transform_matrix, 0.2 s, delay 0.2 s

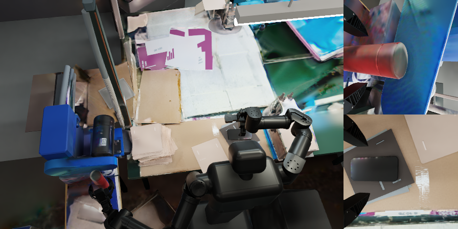R 399 -151 93, 0 0 -100, 100 -8 0, 94. L 177 767 93, 89 29 -34, 31 -95 0, 94. Camera -310 390 1715, 47 -6 -88, -13 -99 0
right matrix: 0.080 0.997 0.001 0.399 0.997 -0.080 0.001 -0.151 0.001 0.001 -1.000 0.093; gripper: 0.094
left matrix: 0.327 0.310 0.893 0.177 0.106 -0.951 0.292 0.767 0.939 -0.001 -0.344 0.093; gripper: 0.094

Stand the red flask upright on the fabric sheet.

right matrix: 0.081 0.997 0.001 0.399 0.997 -0.081 0.000 -0.151 0.000 0.001 -1.000 0.093
left matrix: 0.327 0.310 0.893 0.184 0.105 -0.951 0.291 0.770 0.939 -0.001 -0.344 0.092; gripper: 0.050
